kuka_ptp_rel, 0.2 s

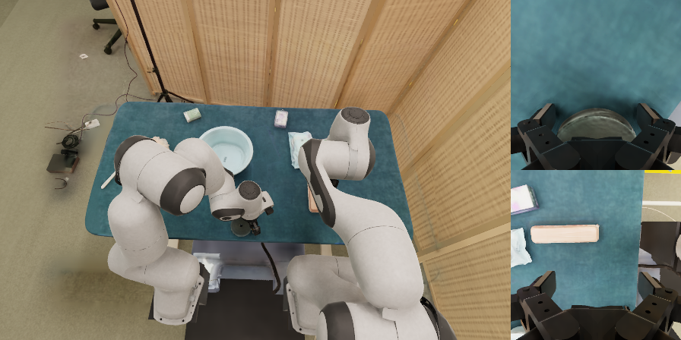R joints -1 -39 0 -153 -1 112 44, 326 -255 304, -4 -2 -100, -100 -2 4, 85. L joints -11 14 -25 -161 40 172 -59, 246 -1 7, 0 -1 -100, -87 -50 1, 85. Camera -129 -24 1196, 46 1 -89, 6 -100 2

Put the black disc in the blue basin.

L: PTP_REL {A1 0.23, A2 -0.95, A3 0.75, A4 -1.57, A5 0.97, A6 1.05, A7 -0.08}
